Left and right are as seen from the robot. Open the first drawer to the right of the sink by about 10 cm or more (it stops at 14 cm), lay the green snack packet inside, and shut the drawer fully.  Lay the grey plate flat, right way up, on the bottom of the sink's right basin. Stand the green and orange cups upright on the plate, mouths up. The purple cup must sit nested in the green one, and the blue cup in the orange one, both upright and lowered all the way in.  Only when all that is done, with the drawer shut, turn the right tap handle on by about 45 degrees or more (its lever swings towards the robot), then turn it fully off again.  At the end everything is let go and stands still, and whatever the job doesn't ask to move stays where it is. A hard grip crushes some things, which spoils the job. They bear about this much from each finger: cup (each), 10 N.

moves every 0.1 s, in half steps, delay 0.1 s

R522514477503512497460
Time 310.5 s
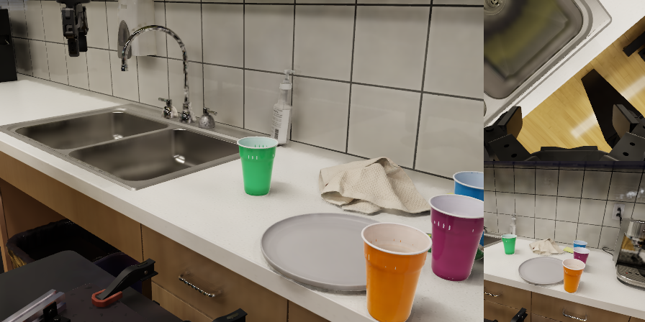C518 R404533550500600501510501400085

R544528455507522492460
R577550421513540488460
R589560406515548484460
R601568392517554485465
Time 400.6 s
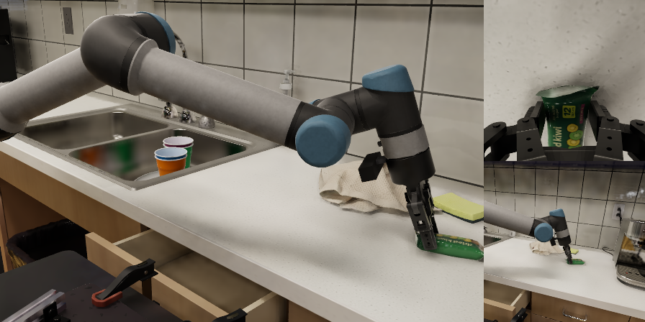C518 R583603454532594487538500592042

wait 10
R481474503
R463448507
R430416509499496504490
R413402507498490506490
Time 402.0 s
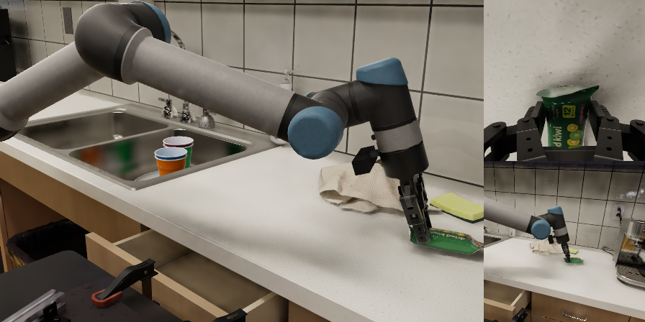C518 R579598454531594487538500592042

R383418503496478516490
R367440499496468522490
R351464495493460529490
R348470493492456531490
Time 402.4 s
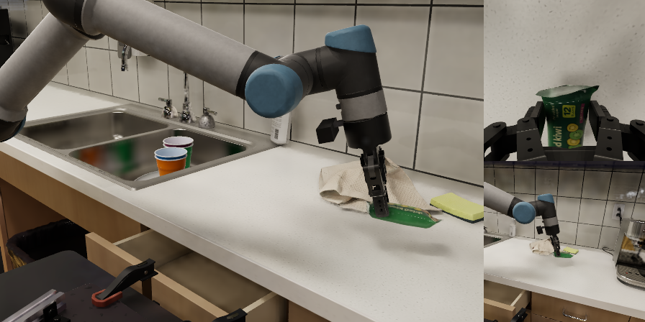C518 R557587455522597489524506597042

R346474493491454533490
R346474493493454534490
R347474491493454534490
R347476491493454534490
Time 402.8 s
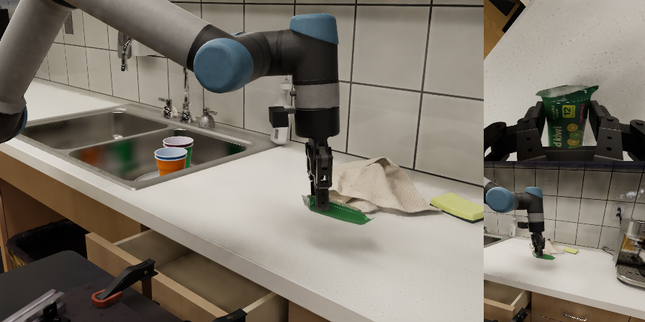C518 R529585454504599488494512599042

R346478493491454533490
R346478493491456533490
R346476493491456533490
R347476491492456536490
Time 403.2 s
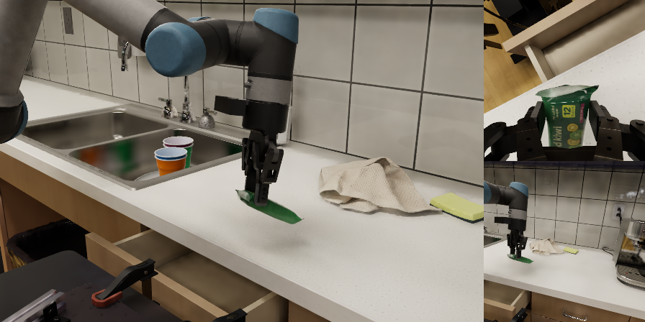C518 R501582453486597482464512592042

R347478491493454534490
R348482491493454534490
R360502496493462527490
R371522498493468523490
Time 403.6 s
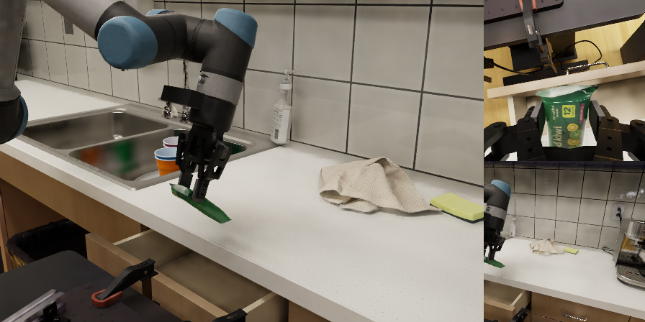C518 R474580452472592472438505578041

R396560502497482514490
R412580504497488507490
R444576506
R462558504
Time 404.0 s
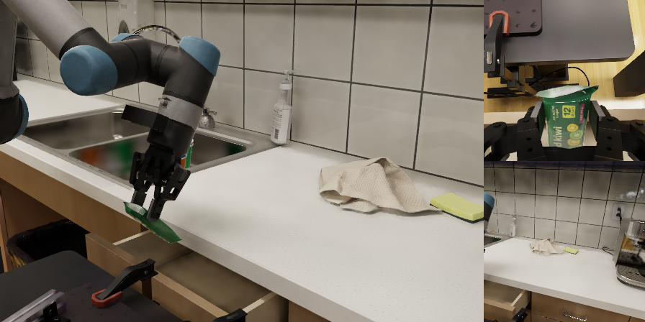C518 R455591452467588467429500570041

R485528500
R494512500
hold
hold
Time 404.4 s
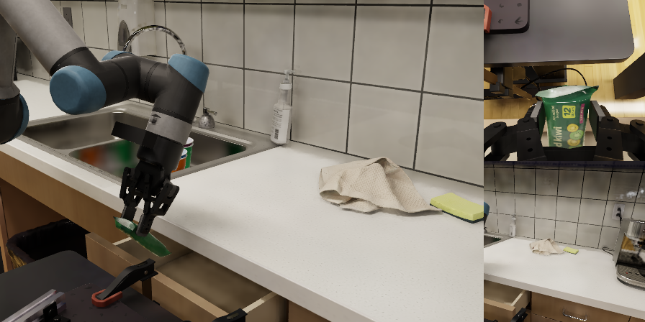C518 R451596453467588466428500570041

R513520510504500495490
R525542523509500493490
R537564536513500488490
R540568540513500488490
R540570540514500486490
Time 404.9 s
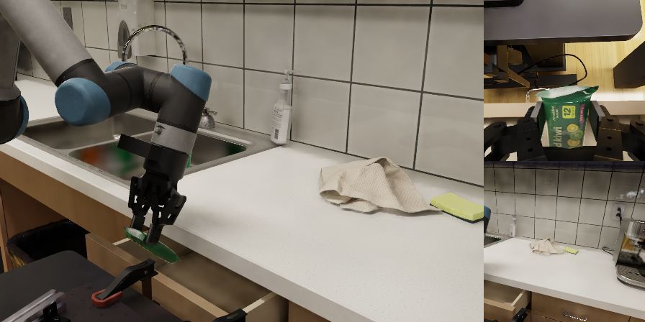C518 R456604457472591471429500570041

R538570539514500486490
R531570532522500477490
R523572524530498469490
R513572516539498462490
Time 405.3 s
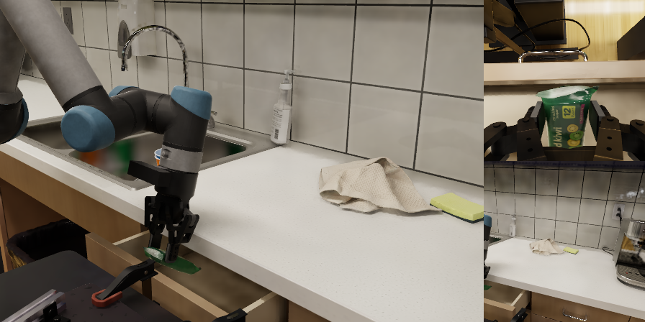C518 R462617463483597482429500570041

R511572511542498461490
R509566510537500465490
R510560508532500469490
R509548510520500482490
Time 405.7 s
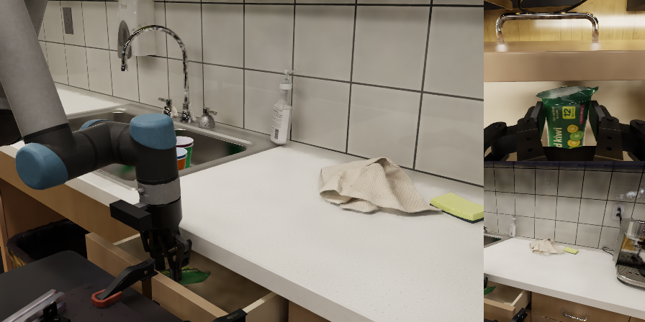C518 R464629465506600505428500570041

R509540510511500489490
R509534510506500496490
R511534511504500495490
R511534511504500495490
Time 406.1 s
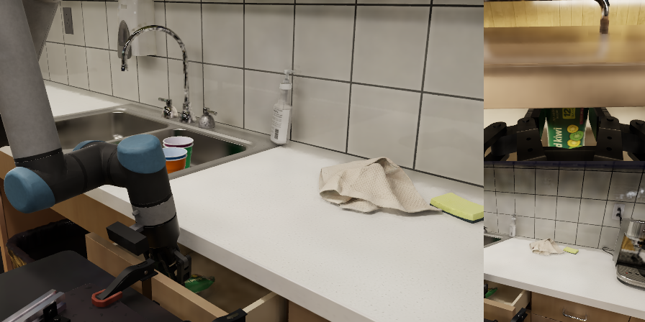C518 R465636467513598513428500570041

R512532509
R509520506
R506508502
R504500500503500499529
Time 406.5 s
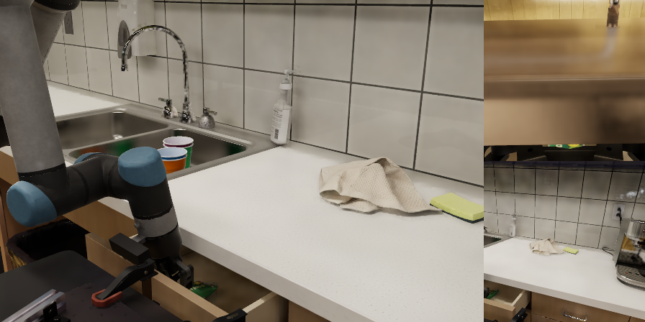C518 R466641468514598514429500570041

R504500500503500499529
R504500500501500498529
R502500501500500500521
R500500500500500500509
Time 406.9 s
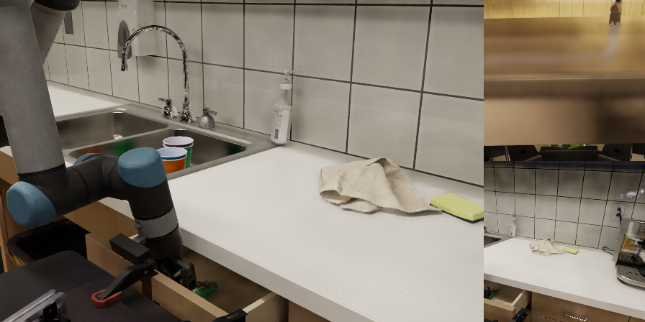C518 R467641468515598515429500570066

hold
hold
hold
hold
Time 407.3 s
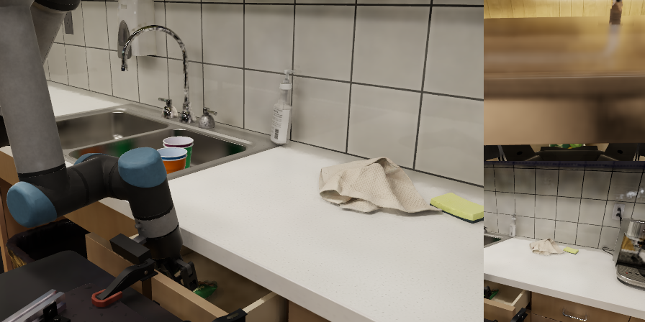C518 R467641468515598515429500570070

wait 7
R494478493497500503500
R490458487494500504500
R485440483493500506500
R484440485493500506500
R482422486493500506500
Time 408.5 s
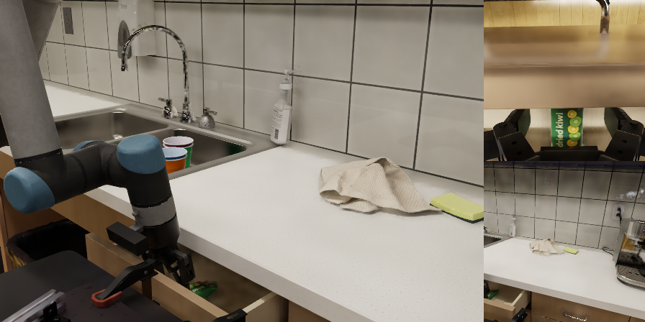C518 R465634466512599512429500570070

R478404489493500506500
R462392492
R447394492
R422422486498500499460
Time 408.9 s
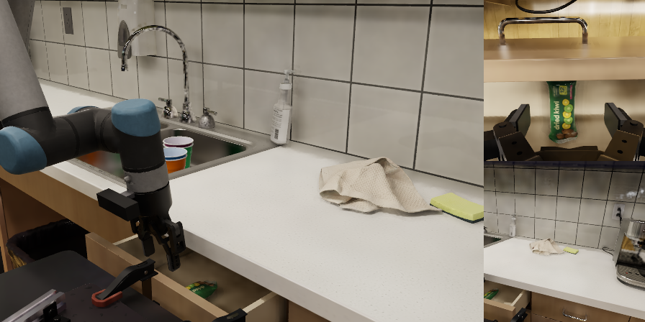C518 R460618464509599509429500570070

R408448483501500498460
R397488478501500498460
R399508477501500498461
R429550489501500498476
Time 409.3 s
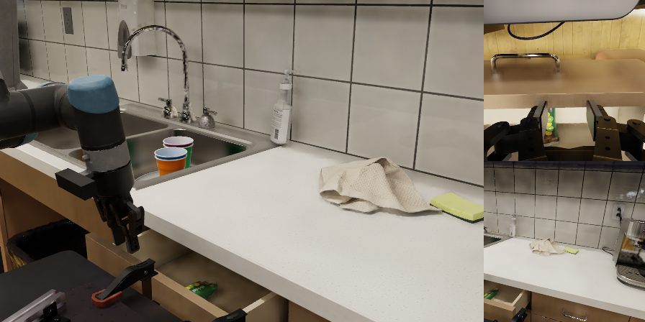C518 R443610461510599510429500570032

R461578500500500500487
R493582512
R502568516500500500500
R510536517
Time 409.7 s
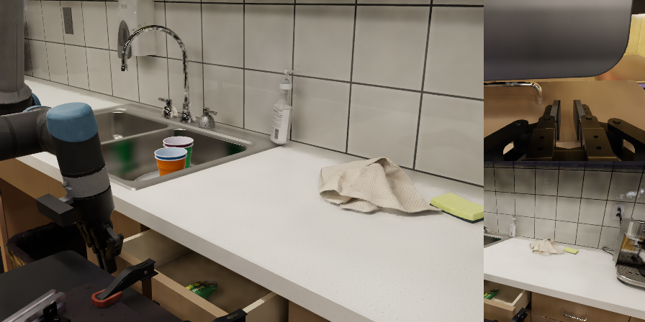C518 R436622461510599510429500570014

R511518515
R512502513503500499500
R510504513
R516506515504500495500
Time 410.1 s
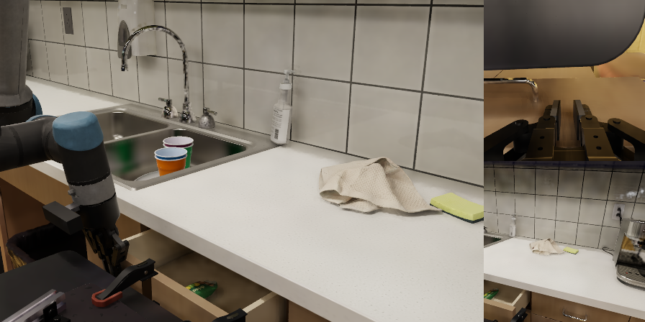C518 R438625464511599510429500570014

R519506518504498495500
R525508525507498494500
R528510528509500495500
R532514534510500491500
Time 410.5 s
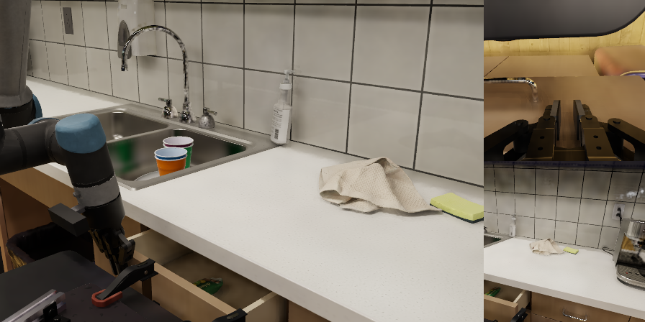C518 R441626467514598513428500570014

R535514536510500491500
R536516538511498489500
R536516538511500489500
R536516538513500488500
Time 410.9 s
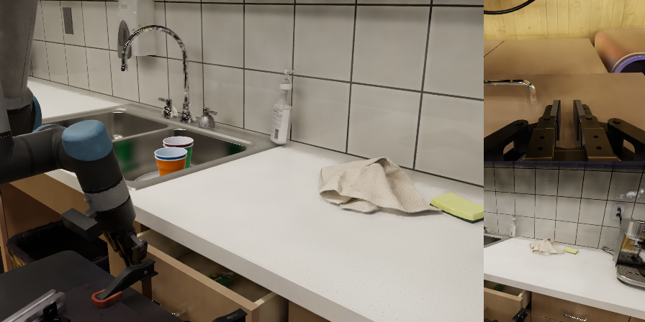C518 R447629473519596519428500570014

R537516536514500486500
R537516536517500485500
R534516535517500483500
R531514532521500480500
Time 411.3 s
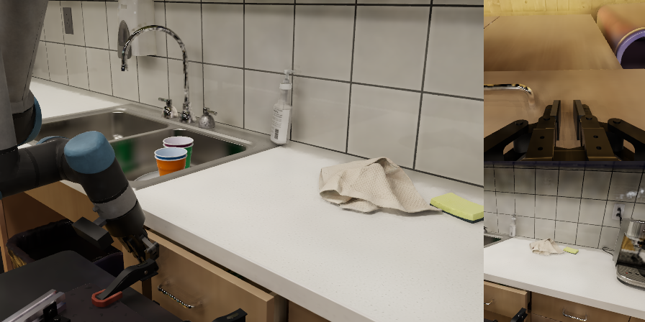C518 R453631479528592528429500570014

R528514528521500478500
R525512523521500478500
R522512521521500480500
R515510517520500482500
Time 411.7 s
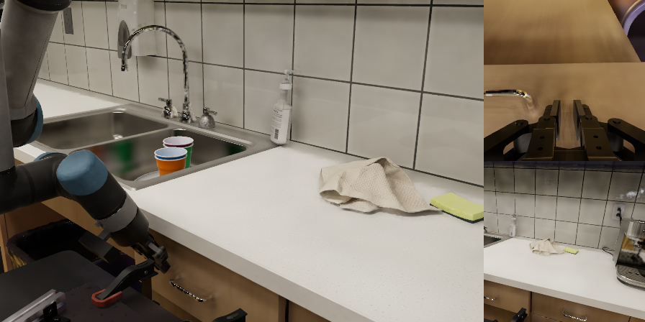C518 R458633484539583539429500570014

R514508514517500483500
R509506510511500487500
R508504507508500490500
R503504503504500495500
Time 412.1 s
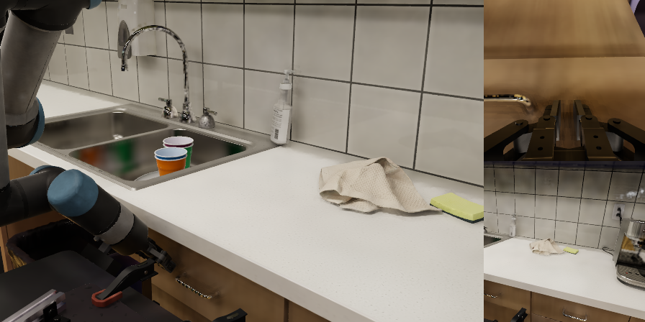C518 R460634486547575547429501570014

hold
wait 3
R502500501
R504500501
R505500504
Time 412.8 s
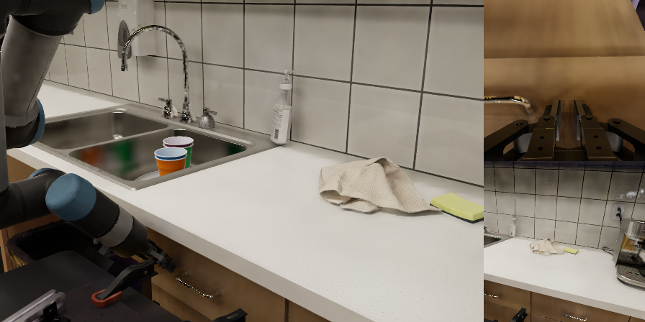C518 R460635487548574548429501570014

R505500504
R505500504
R505500504
R503500503
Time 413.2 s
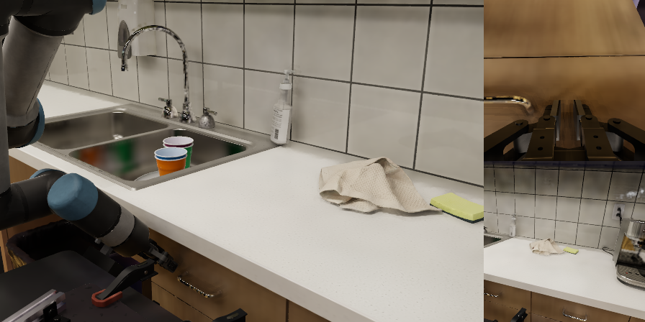C518 R461635487548574548429501570014

R503500503
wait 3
R501500503
hold
R501500503
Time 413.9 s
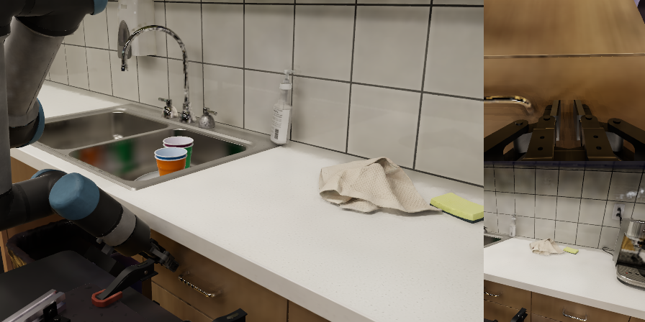C518 R462635488548574548429501570014

hold
R501500503
R500500500
hold
R498498499
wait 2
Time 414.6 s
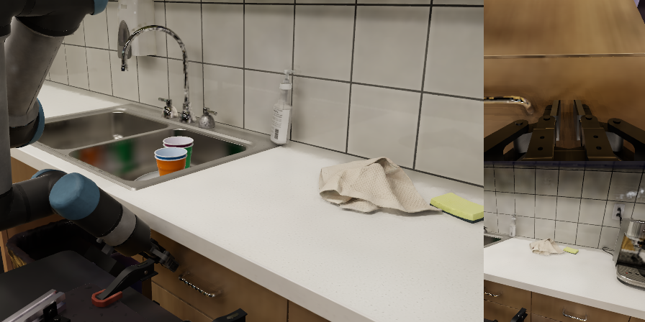C518 R462635488548574548429501570014

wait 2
R490496487493500508500
R480494479483500517500
R473486470475500525500
R471482471472500528500
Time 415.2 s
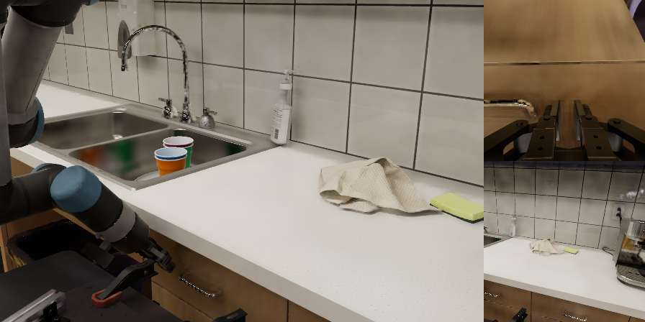C518 R459634485543579543429500570014

R466468465468500532500
R461460463465500534500
R460434460465500534500
R461416458466500532500
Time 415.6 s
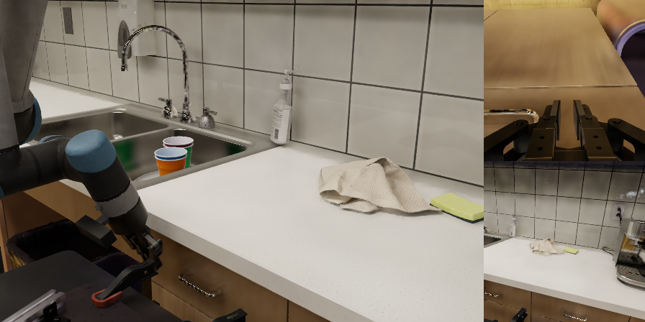C518 R453629479526593526429500570014

R468388468470500527500
R472376478474500522500
R483366510483498515500
R490364535487498510500
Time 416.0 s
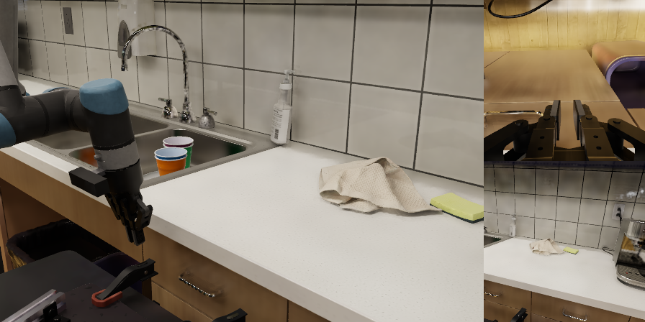C518 R447610474509599509429500570014

R501388574492492503500
R507414597493488502500
R516450629494480498520
R523468643495478496520
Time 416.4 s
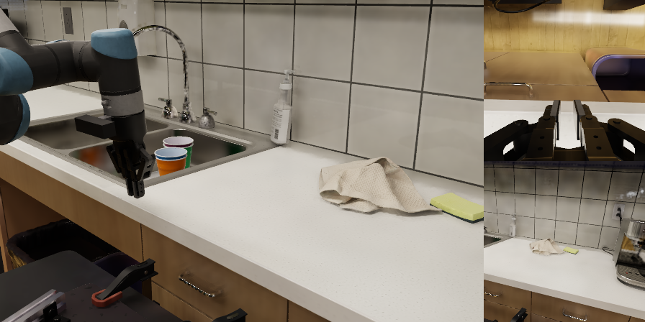C518 R447591488506600505425501566015

R526480652495476496519
R526482652497476497506
R525482654497476497500
R524484656497476497500
